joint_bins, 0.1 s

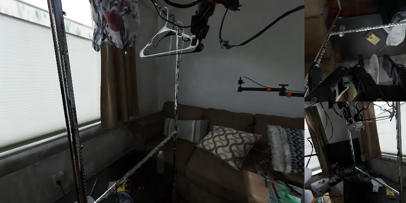R joints -24 -21 10 -87 6 80 -4, 430 -50 976, 23 -3 -97, 14 99 0, 34. Camera 271 507 807, 58 -79 -17, -81 -59 -1

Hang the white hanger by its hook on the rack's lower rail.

128 128 128 128 128 128 128 102
